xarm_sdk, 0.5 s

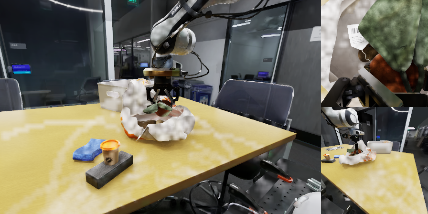R 563 136 103, -7 -1 -100, 69 72 -5, 66. Camera 29 545 296, 78 -57 -26, -59 -81 4
arm.set_servo_cartesian([562.5, 135.6, 103.3, -176.9, -2.2, 135.9])
arm.set_gripper_position(674)

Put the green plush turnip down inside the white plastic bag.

arm.set_servo_cartesian([577.4, 136.1, 72.4, -178.4, -3.4, 135.7])
arm.set_gripper_position(269)
